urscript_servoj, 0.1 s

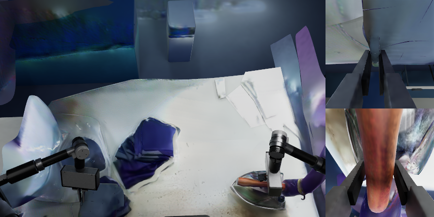R joints 163 -39 -155 -120 94 121 -13, 261 -418 142, -21 -22 -95, 97 -17 -17, 30. L joints -130 -44 165 -112 -83 105 -58, 244 408 76, -63 10 -77, -15 -99 -1, 7. Camera 57 46 1337, 44 -1 -90, -4 -100 -1
servoj([2.8488, -0.6725, -2.7127, -2.0955, 1.6324, 2.1201, -0.2246]) # right
rq_move(162) # right
servoj([-2.2692, -0.7689, 2.8809, -1.9579, -1.4500, 1.8309, -1.0182]) # left
rq_move(234) # left

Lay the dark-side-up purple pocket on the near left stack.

rq_move(255) # right
servoj([-2.2688, -0.7639, 2.8821, -1.9539, -1.4500, 1.8287, -1.0078]) # left
rq_move(255) # left
